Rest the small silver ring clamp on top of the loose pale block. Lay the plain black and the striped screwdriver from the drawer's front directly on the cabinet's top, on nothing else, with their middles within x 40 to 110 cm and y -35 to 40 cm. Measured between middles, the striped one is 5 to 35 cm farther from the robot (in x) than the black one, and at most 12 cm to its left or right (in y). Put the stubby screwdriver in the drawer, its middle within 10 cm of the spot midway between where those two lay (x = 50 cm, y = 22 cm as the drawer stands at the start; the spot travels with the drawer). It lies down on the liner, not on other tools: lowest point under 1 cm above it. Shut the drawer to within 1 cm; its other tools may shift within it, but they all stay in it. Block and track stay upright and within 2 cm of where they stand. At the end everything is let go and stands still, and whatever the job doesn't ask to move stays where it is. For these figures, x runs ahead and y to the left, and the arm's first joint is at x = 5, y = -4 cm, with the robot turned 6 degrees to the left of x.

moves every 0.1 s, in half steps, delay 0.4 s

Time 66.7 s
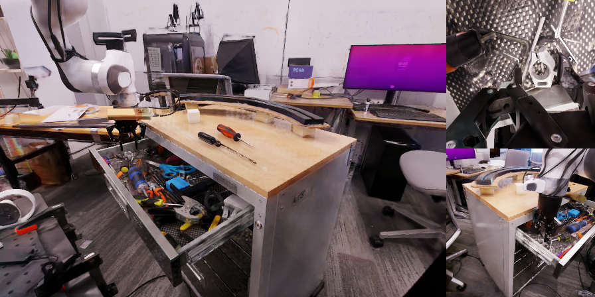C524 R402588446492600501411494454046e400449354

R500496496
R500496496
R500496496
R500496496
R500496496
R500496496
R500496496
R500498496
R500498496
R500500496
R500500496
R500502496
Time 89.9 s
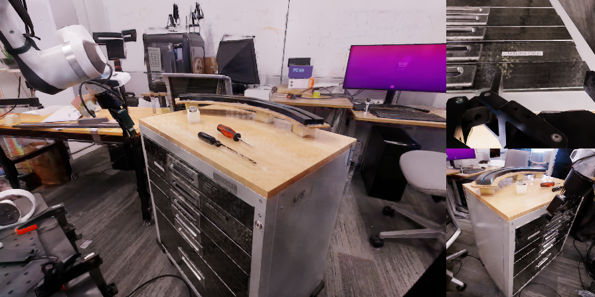C524 R412569436525595521435500576084e387433336

hold
hold
hold
hold
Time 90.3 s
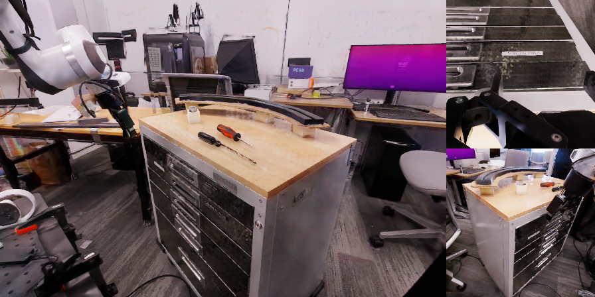C524 R412569437525595521435500576084e387433336

hold
hold
hold
hold
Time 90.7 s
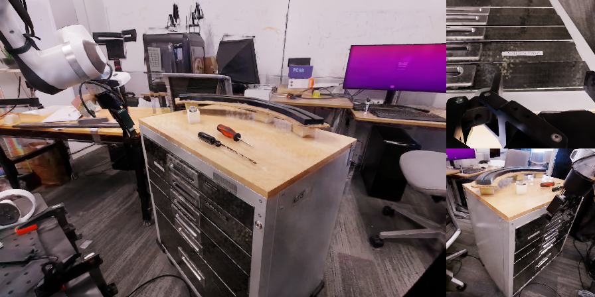C524 R412569437525595521435500576084e387433336

done
